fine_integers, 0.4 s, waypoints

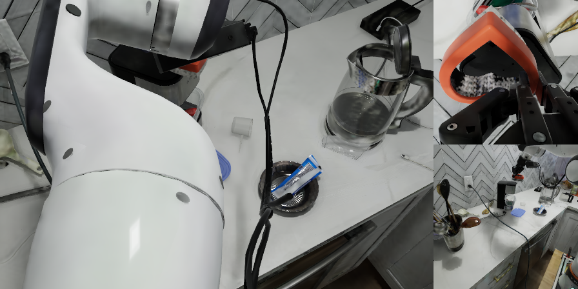R 655 -301 328, 45 -2 -89, 12 99 3, 13. Camera 151 -74 779, 48 -33 -81, -57 -82 0
65475,-30050,32770,1746,26648,75,1295

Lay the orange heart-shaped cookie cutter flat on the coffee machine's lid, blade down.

74243,-27151,31184,1791,27000,-250,1
